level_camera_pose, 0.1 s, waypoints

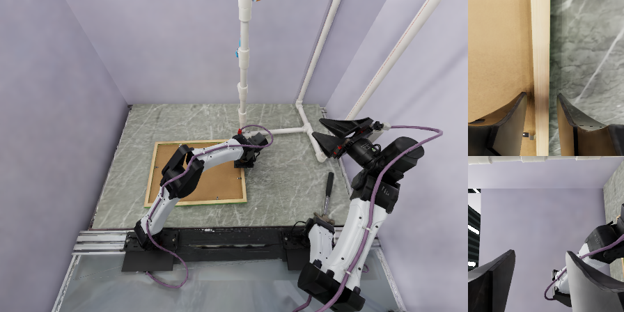R 256 433 358, -52 1 86, 0 100 -1, 52. L 56 826 450, -3 90 43, 100 0 6, 32. Camera 855, 2 86 52, 100 -2 0
R564608339448501586500600499052 L514707363497590543600500506032

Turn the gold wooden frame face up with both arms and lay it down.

R564608339449501586500600499053 L513712359495593537600503505016
